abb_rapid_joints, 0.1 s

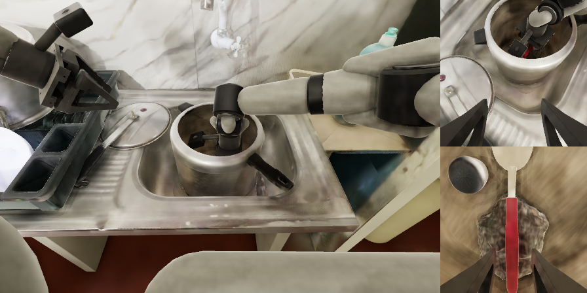R joints -70 6 -83 -78 34 64 -35, 471 36 -79, 2 0 -100, 99 -12 2, 35. L joints -82 103 -72 -121 59 19 -53, 402 267 198, 37 -60 -71, -85 -53 0, 52. Torso joints 519. Base. Camera 63 61 419, 69 0 -72, 0 -100 0
T_ROB_R: MoveAbsJ [-69.7,5.9,-83.3,-78.5,33.8,64.3,-34.8], vmax, fine, tool0;
T_ROB_R: g_MoveTo 34.6;
T_ROB_L: MoveAbsJ [-81.7,103.4,-71.9,-120.9,58.8,18.5,-53.4], vmax, fine, tool0;
T_ROB_L: g_MoveTo 52.4;
Set_torso [518.6];
Set_base [0.0,0.0,0.0];

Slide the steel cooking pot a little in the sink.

T_ROB_R: MoveAbsJ [-70.1,6.1,-83.3,-79.3,34.1,64.4,-34.7], vmax, fine, tool0;
T_ROB_R: g_MoveTo 35.6;
T_ROB_L: g_MoveTo 53.8;
